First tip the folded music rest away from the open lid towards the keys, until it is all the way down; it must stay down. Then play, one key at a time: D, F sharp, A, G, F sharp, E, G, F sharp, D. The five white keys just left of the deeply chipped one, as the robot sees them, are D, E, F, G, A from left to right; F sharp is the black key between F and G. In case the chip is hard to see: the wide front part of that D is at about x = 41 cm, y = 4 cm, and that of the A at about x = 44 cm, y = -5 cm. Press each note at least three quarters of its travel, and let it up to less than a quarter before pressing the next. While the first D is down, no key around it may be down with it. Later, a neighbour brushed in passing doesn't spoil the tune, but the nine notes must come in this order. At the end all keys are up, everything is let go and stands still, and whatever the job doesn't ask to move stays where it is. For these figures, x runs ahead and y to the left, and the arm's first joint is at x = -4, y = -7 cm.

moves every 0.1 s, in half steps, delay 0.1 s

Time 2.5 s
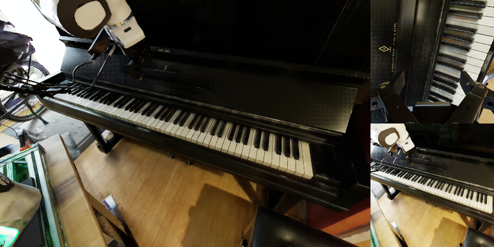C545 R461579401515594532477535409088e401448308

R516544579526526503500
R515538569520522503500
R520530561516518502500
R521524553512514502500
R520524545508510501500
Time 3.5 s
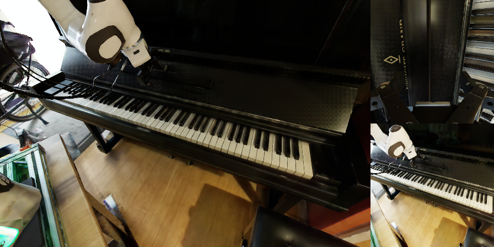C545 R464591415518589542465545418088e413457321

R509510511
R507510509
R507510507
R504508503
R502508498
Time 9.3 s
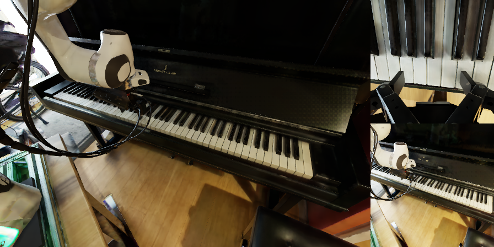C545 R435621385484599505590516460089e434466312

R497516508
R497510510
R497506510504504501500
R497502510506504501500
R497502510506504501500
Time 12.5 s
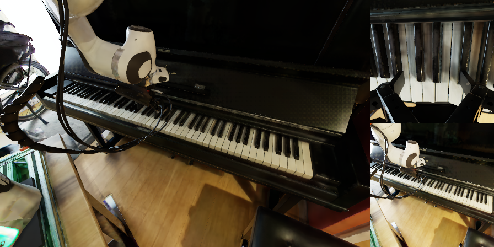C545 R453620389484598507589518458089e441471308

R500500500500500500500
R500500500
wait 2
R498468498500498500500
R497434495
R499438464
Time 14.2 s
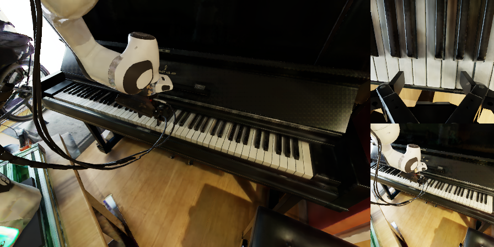C545 R456621375484598506590518459089e440468302

R503510505
R503510505
R503510505
R500500500500500500500
hold
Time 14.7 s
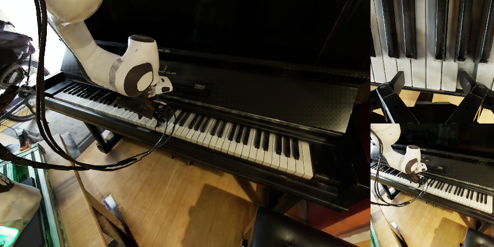C545 R457622375484599506590517460089e440469303

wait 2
R500488498
R503474494502500500500
R498456498
R496440499
R473454502
R449474501
R454498500
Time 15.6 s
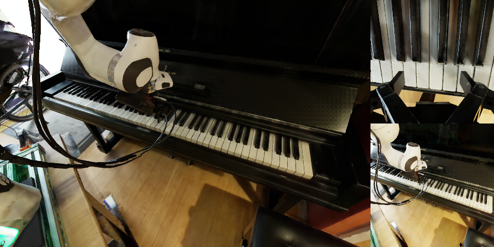C545 R456618378484598509590518461089e440468302

R467512502
R486512500
R496512499
R500510500
R502510500
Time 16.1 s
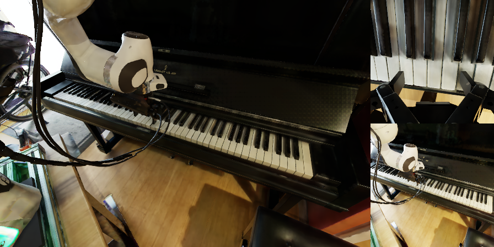C545 R451621378483598506590518461089e439468304

R502510502
R502510502
R501510504
R500500500500500500500
hold
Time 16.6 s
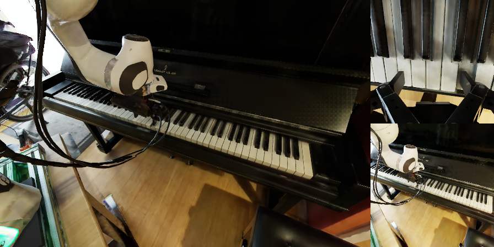C545 R451622378483598506590518461089e439468305

R500498500
R500496498
R498494498
R498492498
R498490498
R498490498
R499478496
R501464492502502500500
R499438494
R495414489
R496428512
R499452534494498497500
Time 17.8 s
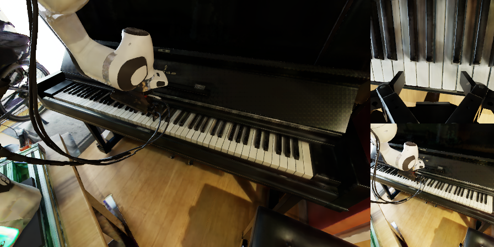C545 R452615381483598510589520459089e438467303

R501476555494498499500
R499488552494500501500
R501508536494502501500
R501524520495502503500
R501528506495502503500
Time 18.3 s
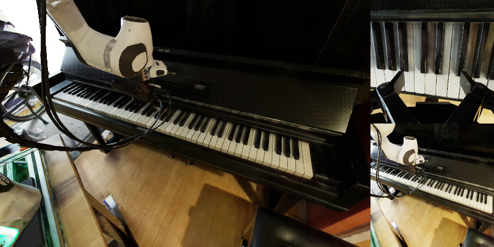C545 R453614389485598509590517461089e437466306

R502524502
R504516503
R504510503
R504508503
R504508503
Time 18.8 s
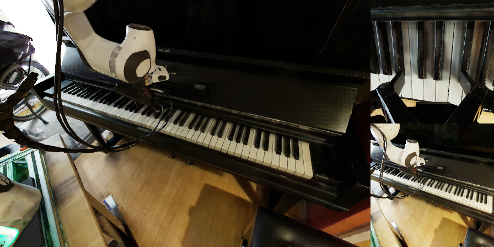C545 R452618389483598508590519461089e439470308

R503510505
R503510505
R503510505
R501512504
R501516504
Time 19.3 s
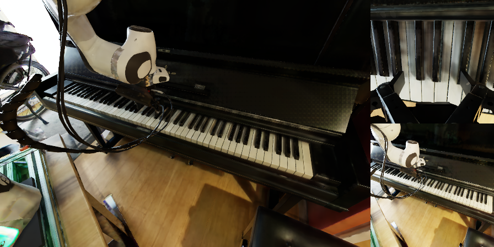C545 R453620389483598507590518461089e440470309

R499520504
R500500500
R500500500500500500500
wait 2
R498466498
R499434496
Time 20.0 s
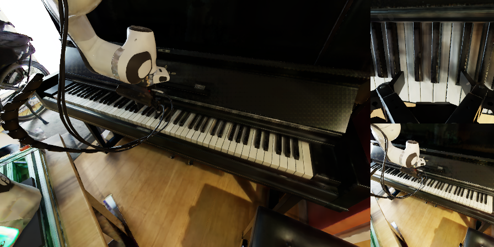C545 R453620389484598507590517460089e439470309

R475438478
R450450453
R434470437
R425496445
R426512462
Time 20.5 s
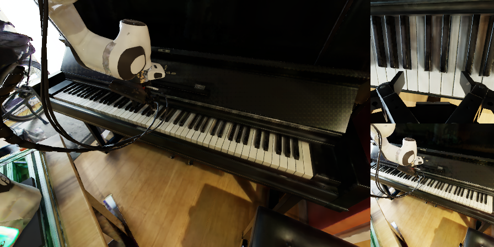C545 R447615386483598507590518461089e437466307

R448526479
R471532488
R491526493
R498518498
R500512498
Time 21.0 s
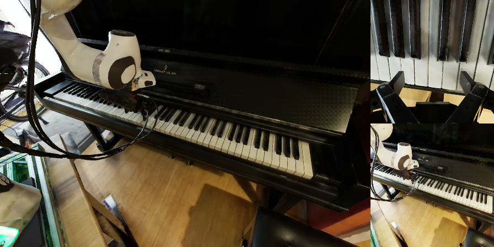C545 R440621383483598506590518461089e435466310

R502510500
R502510502
R502510502
R500500500500500500500
hold
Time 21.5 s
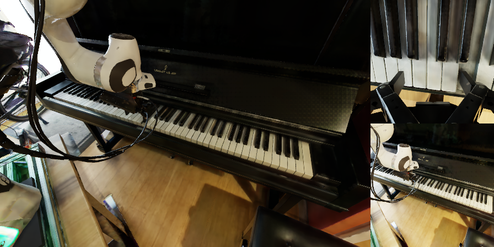C545 R440622383484598506590517461089e436467310

R500498500
R500496498
R500494498
R498492498
R498490498
R498490498
R501478496
R501464492502502500500
R501448492
R502434486
R525448467
R549468450
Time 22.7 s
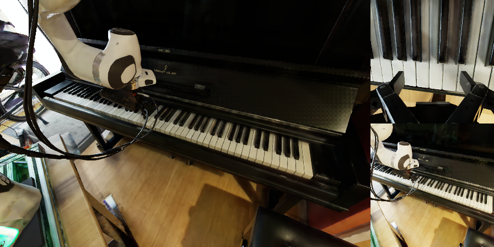C545 R442617385483598510589519460089e436466307

R567486440494498499500
R551494450
R532508470
R513520492
R502522502
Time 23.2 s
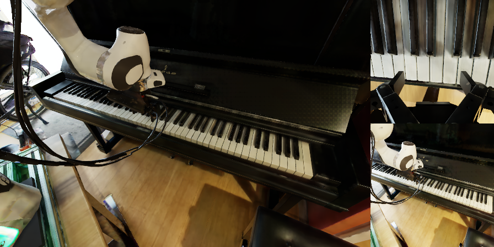C545 R451618377484598509589518459089e436465303

R499520506
R501514504
R504512503
R504510501
R504510501
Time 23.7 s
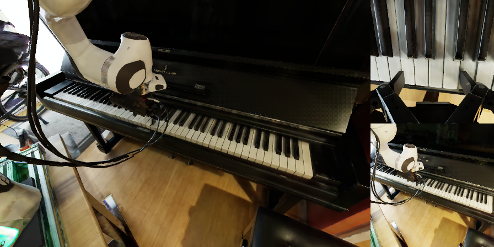C545 R451621378483598507589519459089e438467305

R504510501
R504510503
R504512503
R504516503
R500500500
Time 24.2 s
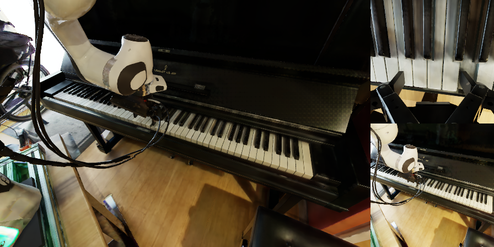C545 R451622378483598506590518460089e439468306

hold
R500498500
R500496500
R498494498
R498492498
R498490498
R498490498
R499478496
R501464492
R499438494
R497414492
R498428514
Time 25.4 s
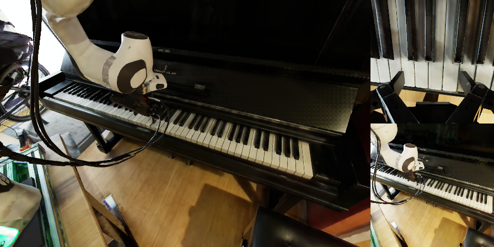C545 R451618380483598510589520459089e438467305

R503452537494498499500
R502476557494498499500
R501488551
R501510536
R502530518495502503500
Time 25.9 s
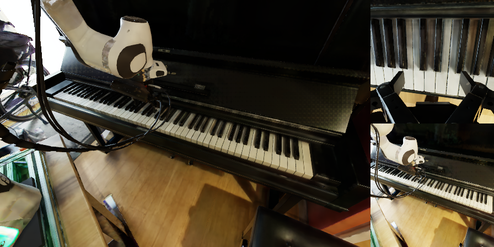C545 R452613388485598509591517461089e436466306

R501532506495502503500
R502526502
R503518505
R503510505
R503508505
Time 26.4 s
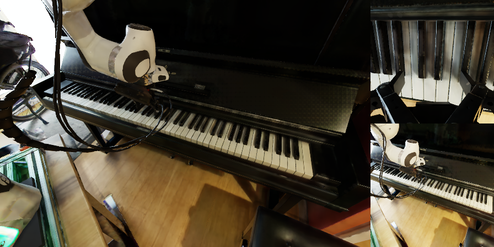C545 R452619389483598507590519461089e439469309

R503508505
R503510505
R503510505
R501514504
R500500500
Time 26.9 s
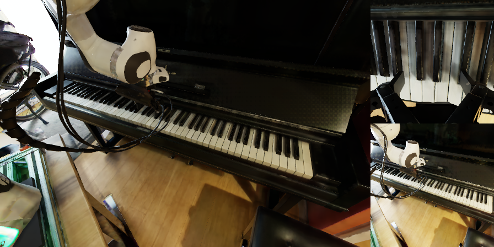C545 R453620389483598507590518461089e439470309

hold
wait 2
R498468498
R498434498
R472438484
R442450464
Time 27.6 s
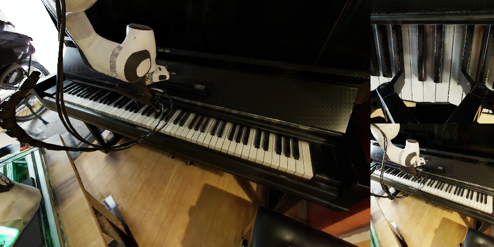C545 R453616391483598509590519460089e438469309

R417472444
R405494455
R407508471
R425510484
R457520492
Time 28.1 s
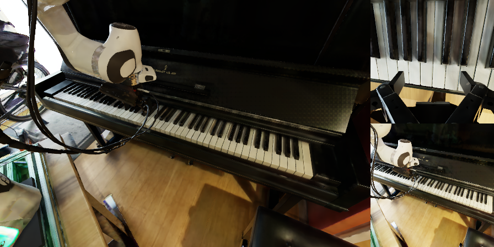C545 R437617386481598508590521461089e434465309

R487526494499504494500
R503520494499504494500
R505514495
R502510498
R502510500
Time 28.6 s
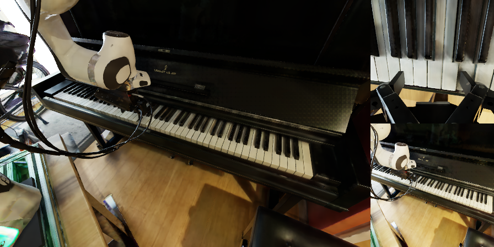C545 R435621385483598507590518460089e433466313

R502510502
R502510502
R500500500500500500500
hold
R500498500
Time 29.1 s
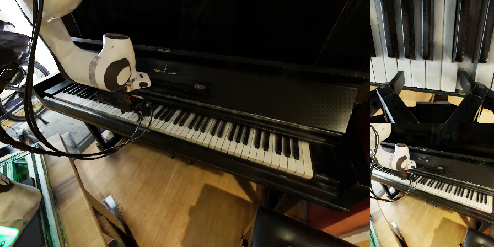C545 R435622385483598507590518460089e433466313

R500496498
R500494498
R500492498
R498490498
R498490498
R501478494
R501466492500500498500
R500440486
R497416475
R492392458
R488380442494498497500
R485388429493498495500
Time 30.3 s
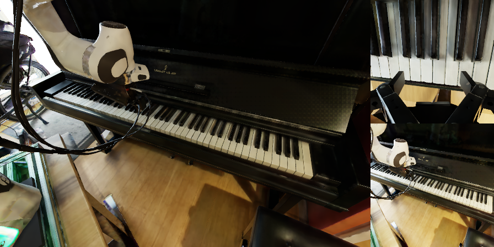C545 R434610387481598511589522459089e428460307

R485404419489496492500
R488440424487496492500
R495472435487496492500
R497494447489496492500
R497500459490498497500
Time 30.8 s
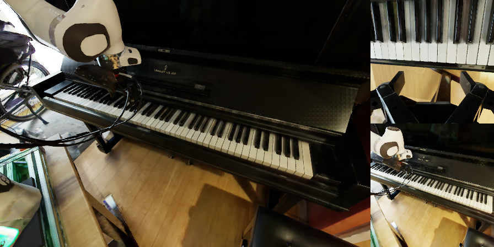C545 R433597381483598510589519460089e415450299

R496502469492498497500
R498500473494498499500
R499498478494498497500
R502498484
R503498492
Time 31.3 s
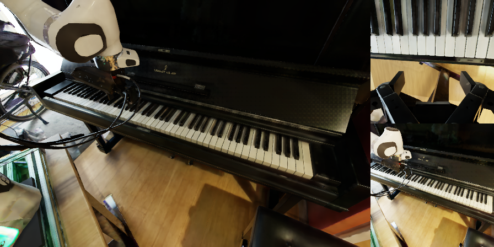C545 R432598378484598508590518460089e411449299

hold
hold
R497500504
R497500504
R497502504
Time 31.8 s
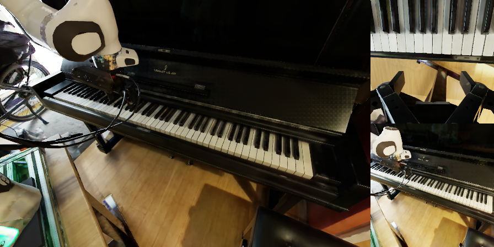C545 R433597377485599506590516460089e409448300

R497502504
R497502504
R497502504
R497502504
R497502504
R497502504
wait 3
R502498502
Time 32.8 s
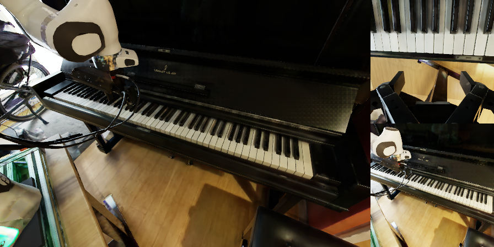C545 R432598377484599507590517460089e410448300

R503498505
R503498505
R504498503
hold
hold
hold
